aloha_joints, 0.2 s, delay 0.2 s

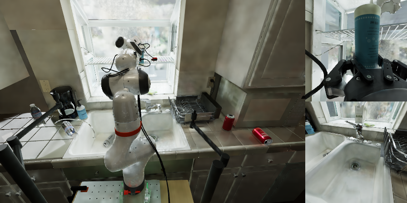R joints 29 8 -30 -85 -45 155 50, 788 -19 529, 89 -34 -31, 35 94 -3, 59. Camera -478 -87 735, 88 -2 -48, -3 -100 0
[0.507, 0.132, -0.532, -1.484, -0.779, 2.713, 0.864, 0.67]

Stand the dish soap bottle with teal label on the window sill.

[0.595, 0.133, -0.568, -1.591, -1.173, 2.623, 1.335, 0.34]
